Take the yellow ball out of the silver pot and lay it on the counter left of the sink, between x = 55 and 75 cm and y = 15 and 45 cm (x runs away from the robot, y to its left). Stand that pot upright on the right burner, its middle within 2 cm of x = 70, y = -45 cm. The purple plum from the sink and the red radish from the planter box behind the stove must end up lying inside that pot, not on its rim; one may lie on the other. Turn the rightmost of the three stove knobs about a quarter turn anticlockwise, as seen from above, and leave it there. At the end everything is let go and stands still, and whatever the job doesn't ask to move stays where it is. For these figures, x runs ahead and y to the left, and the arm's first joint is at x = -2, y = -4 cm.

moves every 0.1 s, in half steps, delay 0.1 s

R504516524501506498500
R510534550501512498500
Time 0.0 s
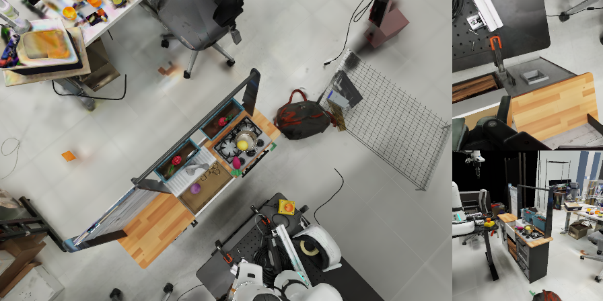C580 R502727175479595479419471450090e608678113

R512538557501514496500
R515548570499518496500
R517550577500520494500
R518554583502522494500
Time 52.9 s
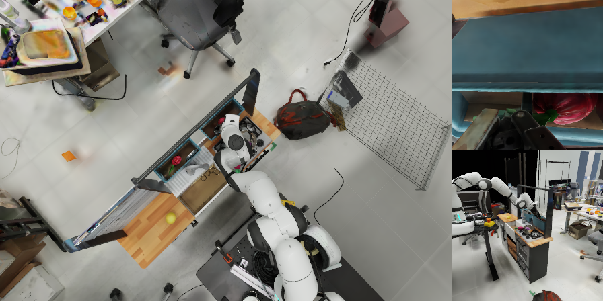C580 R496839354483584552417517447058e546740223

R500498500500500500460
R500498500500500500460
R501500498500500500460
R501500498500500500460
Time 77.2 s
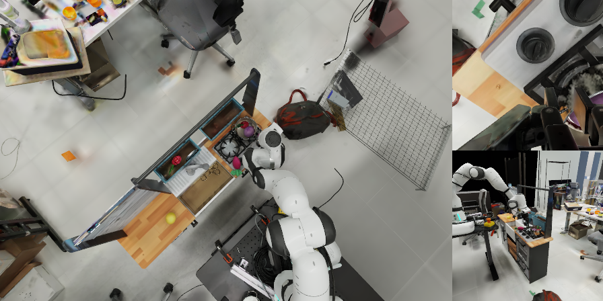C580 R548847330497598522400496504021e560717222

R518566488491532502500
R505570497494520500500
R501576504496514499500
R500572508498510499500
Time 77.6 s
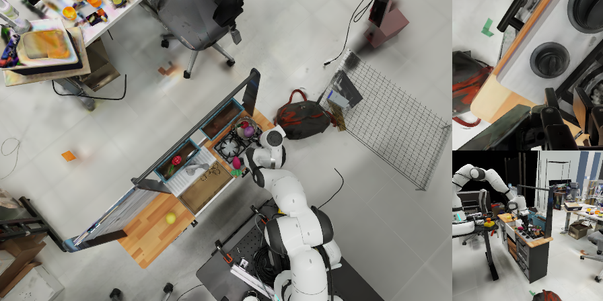C580 R551853328499598518402495518021e559720223

R501566511498508499500
R501558511498506499500
R504550509498506499500
R502544507498506501500
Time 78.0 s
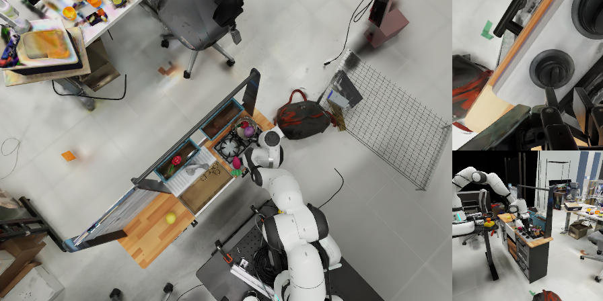C580 R551860329499598518402496519021e559727225

R504540501498506501500
R505538497498508501500
R507536496498508501500
R508536494498506501500
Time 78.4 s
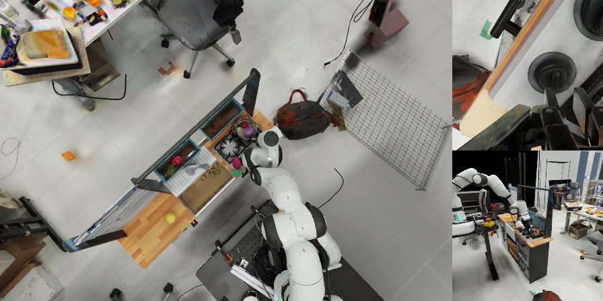C580 R550864330499598518402496519021e558731225

R507530496498506501500
R507526496499506502500
R507520498499506502500
R507518498499506502500
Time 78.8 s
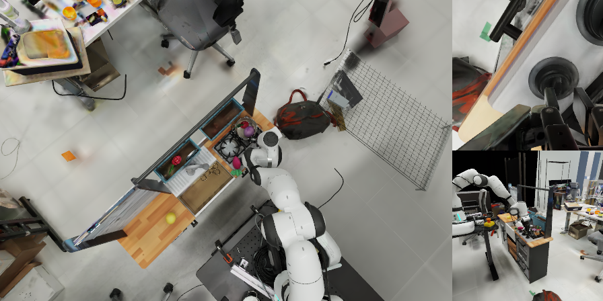C580 R550866330499598517402496519021e558732226

R507516498499506502500
R507516496499506502500
R507516496499506502500
R504512499
R501506502
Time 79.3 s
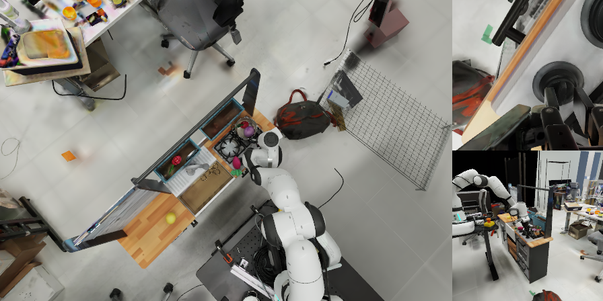C580 R551867329500599517402496521021e559733226

R497500503
R495498503
R498498501
hold
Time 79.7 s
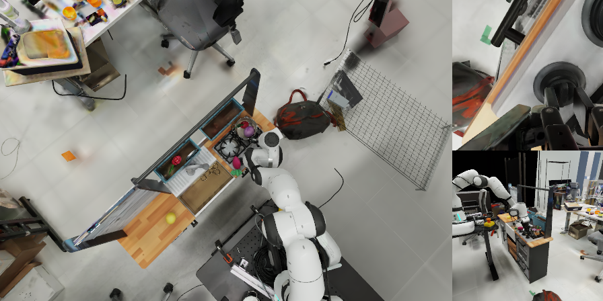C580 R551868329499599517403495522021e559734226

hold
hold
hold
R501500498501500498478
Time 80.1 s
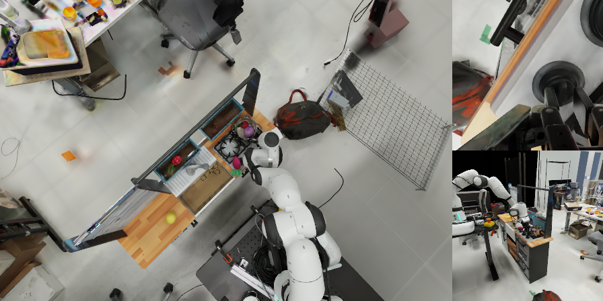C580 R551868330499598517403495522021e559734226

R501500498501500498478
R499500498500500500482
R499500498500500500491
R499500498500500500492
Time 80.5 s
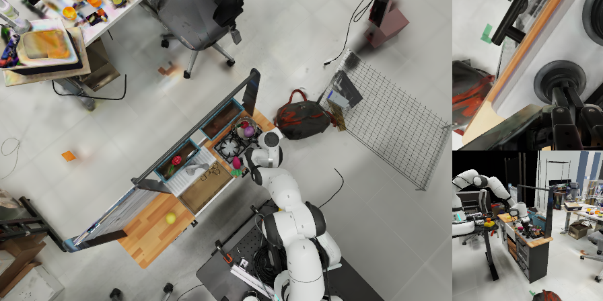C580 R552868330499598517403495522007e560734226

R499500498500500500492
R499500498500500500492
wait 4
R499500498499476496492
R499500498500452492492
R499500498500416485492
R499500498499390481492
R499500498499372479492
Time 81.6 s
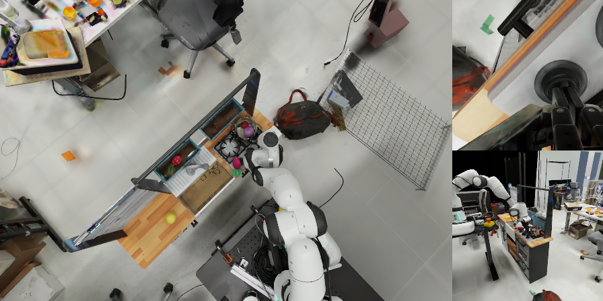C580 R551868330501598517400501498007e561734226

R499500498499366479492
R499500498500362477492
R499500498500362477492
R499500498500366477492
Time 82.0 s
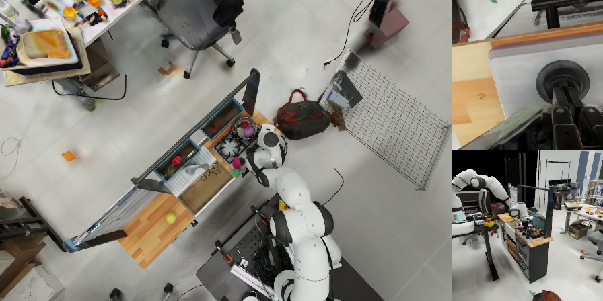C580 R551868330500598518429513431007e568734227

R499500498500372477492
R499500498498410485492
R501500498498446491492
R501500498497472495492
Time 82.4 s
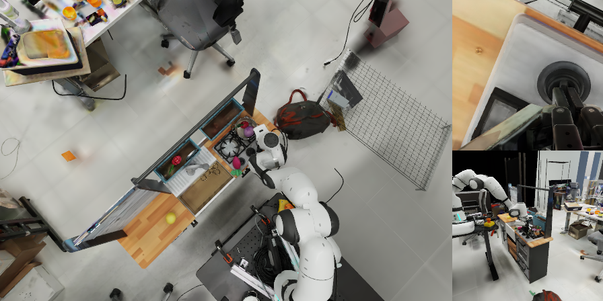C580 R551868330499598518468517407007e572734227

R501500498499484496492
R501500498499488498492
R501500498499490498514
R501500498499494498514
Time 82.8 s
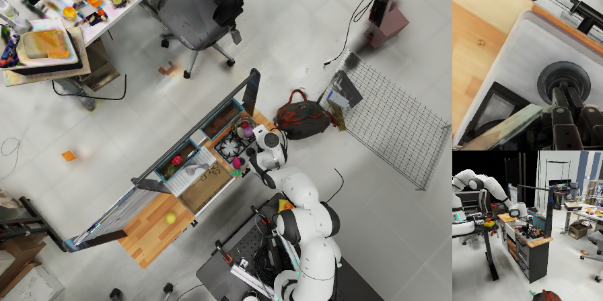C580 R551868330499598518475517405007e572734227

R501500498499496498514
R501500498498496499505
hold
hold
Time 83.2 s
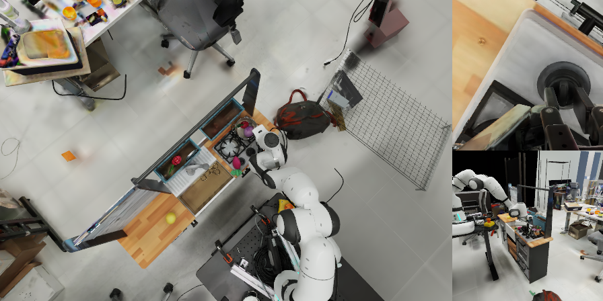C580 R552868330499598518478517404021e572734227

hold
hold
hold
hold
